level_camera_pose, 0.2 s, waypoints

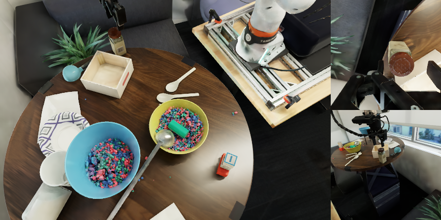R -170 534 599, 0 100 2, 58 2 -82, 67. Camera 676, -1 89 45, 100 1 0
R457633400500600502558502418067

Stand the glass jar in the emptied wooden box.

R455634398500600500559500419068
